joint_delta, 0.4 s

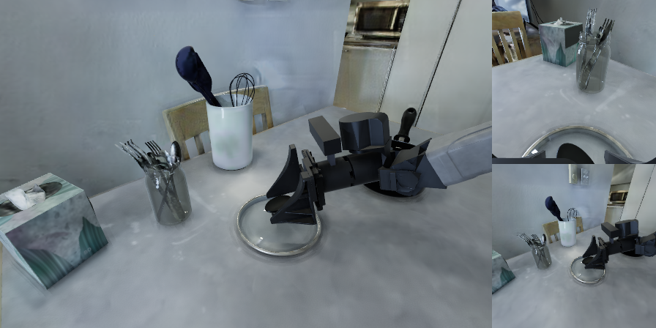R joints 9 148 105 24 -40 -12, 628 198 53, 63 74 -25, 76 -64 0, 69. Camera 393 475 373, 64 -56 -52, -67 -75 -2

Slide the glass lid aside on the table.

R502514514503516513473
